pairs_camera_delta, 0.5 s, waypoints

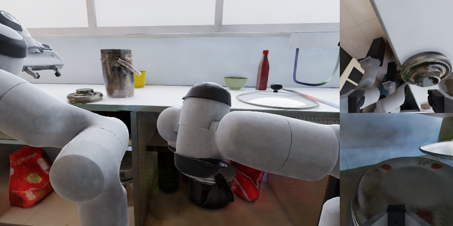R 142 99 1077, 51 25 82, 82 16 -56, 0. L -490 -154 806, 64 77 -8, 40 -25 88, 78. Camera 839, 0 -96 -26

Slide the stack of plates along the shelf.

R: position x=-33 y=+20 z=-21 rotation rx=+0.0 ry=-2.6 rz=-1.3 | L: position x=+0 y=+0 z=+0 grip=+1
